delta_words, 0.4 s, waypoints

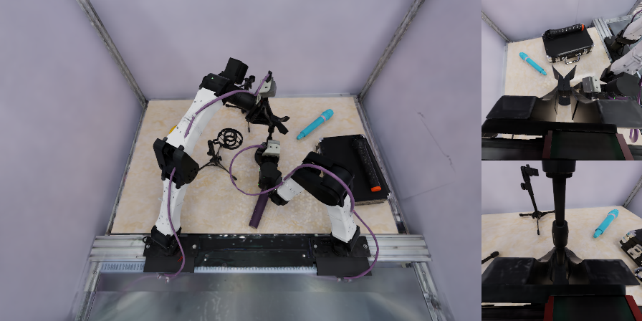R 88 769 489, 13 1 99, 99 1 -13, 17. L 82 590 492, 89 42 -17, -20 2 -98, 26. Camera 862, -3 87 49, 100 4 0

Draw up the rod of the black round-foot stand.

R left 4 down 5 near 3 tipnear 1 ccw 1 tipright 1 open 23 L left 4 down 10 near 4 tipnear 3 ccw 1 tipleft 2 close 26
